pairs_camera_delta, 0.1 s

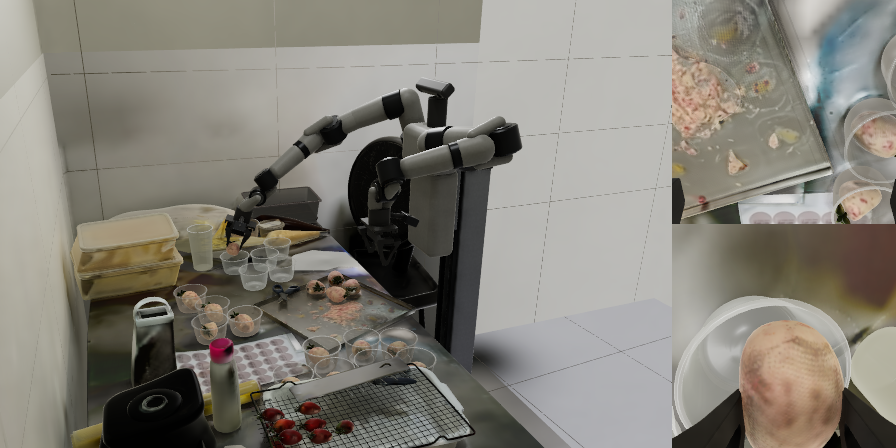R -342 72 2008, -31 92 25, -95 -28 -15, 39. L 112 82 1596, -1 94 34, 35 32 -88, 89. Camera 858, 0 -94 -34

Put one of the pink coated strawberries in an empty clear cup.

R: position x=-1 y=-4 z=+7 rotation rx=+0.7 ry=+1.0 rz=-0.2 grip=-2 | L: position x=+0 y=+0 z=+0
